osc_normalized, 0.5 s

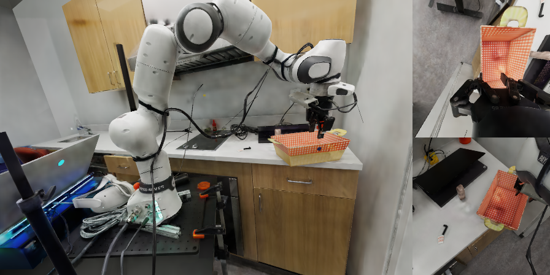R 648 178 337, 0 20 -98, -9 98 20, 56. Camera 268 -541 573, -11 96 -27, 99 8 -13

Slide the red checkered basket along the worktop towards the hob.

[0.001, 0.002, 0.002, 0.002, -0.002, 0.001, -0.28]
